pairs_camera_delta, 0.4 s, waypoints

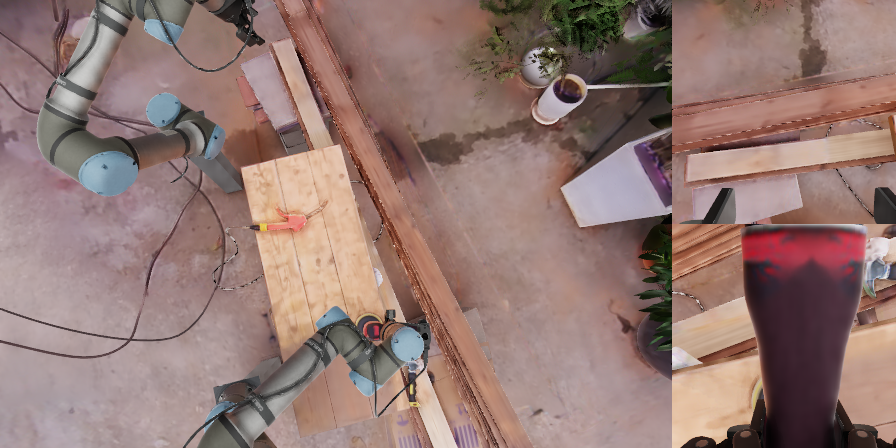R 161 334 1248, -1 17 99, 1 99 -17, 42. L -220 -557 1144, 45 3 89, 25 96 -16, 87. Camera 2148, 0 -17 -99

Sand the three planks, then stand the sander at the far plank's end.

R: position x=+22 y=+76 z=-30 rotation rx=+0.3 ry=+0.3 rz=+0.0 grip=-40
